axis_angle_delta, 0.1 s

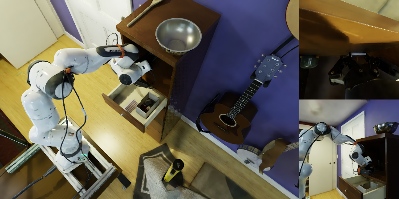R 707 33 239, 79 27 -55, -33 94 0, 53. Camera 116 -532 1284, 33 31 -89, 68 -73 0

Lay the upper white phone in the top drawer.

position: -0.1 -0.1 0.0; rotation: -0.61 0.53 0.59 0.4; gripper: 1.3
